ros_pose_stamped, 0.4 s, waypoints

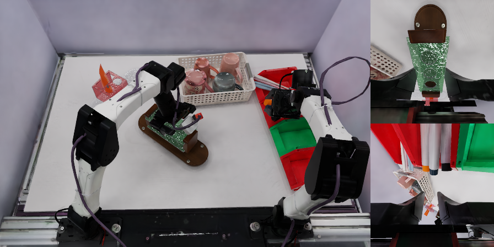R 394 -304 131, 50 2 -86, -86 11 -50, 35. L 318 43 114, -23 -31 -92, -78 63 -1, 75. Camera -173 2 946, 52 -1 -86, -1 -100 0
right_pose: {position: {x: 0.3940, y: -0.3041, z: 0.1311}, orientation: {x: -0.647, y: 0.716, z: -0.165, w: 0.202}}
right_gripper: {position: 0.0351}
left_pose: {position: {x: 0.3182, y: 0.0428, z: 0.1138}, orientation: {x: 0.422, y: -0.885, z: 0.091, w: 0.174}}
left_gripper: {position: 0.0751}

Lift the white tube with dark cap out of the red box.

right_pose: {position: {x: 0.3979, y: -0.3181, z: 0.1207}, orientation: {x: -0.636, y: 0.725, z: -0.190, w: 0.186}}
left_gripper: {position: 0.0345}
